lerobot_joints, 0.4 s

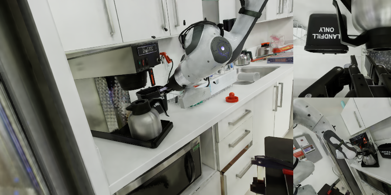R joints -92 24 65 -139 -163 146 143, 550 -248 218, 77 -41 -49, 46 89 -2, 18. Camera 222 349 418, 56 -78 -29, -83 -53 -18
{"j1.pos": -92.4, "j2.pos": 23.7, "j3.pos": 65.4, "j4.pos": -139.4, "j5.pos": -162.7, "j6.pos": 145.6, "j7.pos": 142.7, "grip.pos": 21}

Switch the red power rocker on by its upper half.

{"j1.pos": -136.2, "j2.pos": 34.5, "j3.pos": 105.4, "j4.pos": -145.5, "j5.pos": -165.4, "j6.pos": 164.3, "j7.pos": 127.6, "grip.pos": 4}
